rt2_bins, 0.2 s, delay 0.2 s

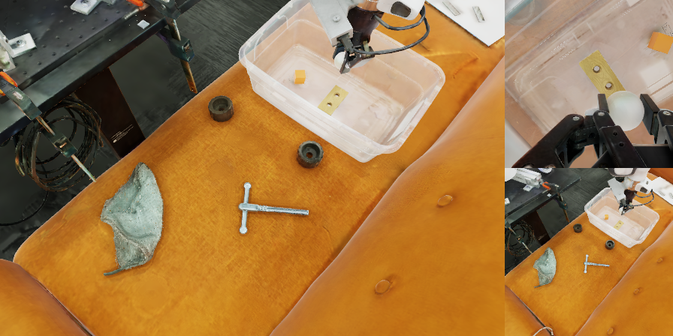R 415 398 154, -5 0 -100, -85 53 4, 35. Camera 626 -137 729, -29 33 -90, 75 66 0

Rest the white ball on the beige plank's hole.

0 128 129 112 129 128 130 183
